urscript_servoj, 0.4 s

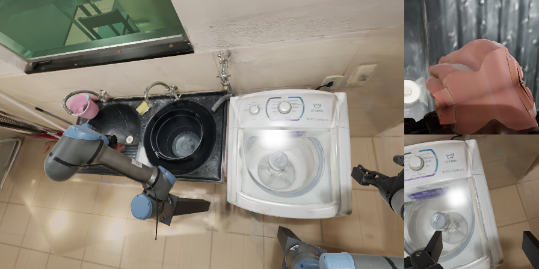R joints -72 -53 -112 -76 83 15, 369 -434 437, 50 2 -87, 0 -100 -2, 87. L joints -15 -122 -110 -43 99 151, 227 879 -42, -18 -4 -98, -96 -22 18, 72. Camera 192 -156 1120, 23 35 -91, 30 -91 -28
servoj([-1.2625, -0.9214, -1.9494, -1.3310, 1.4430, 0.2627]) # right
rq_move(2) # right
servoj([-0.2650, -2.1250, -1.9188, -0.7474, 1.7309, 2.6286]) # left
rq_move(46) # left

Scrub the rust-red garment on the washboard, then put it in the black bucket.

rq_move(0) # right
servoj([-0.2195, -2.0856, -1.9728, -0.7344, 1.7382, 2.6718]) # left
rq_move(160) # left
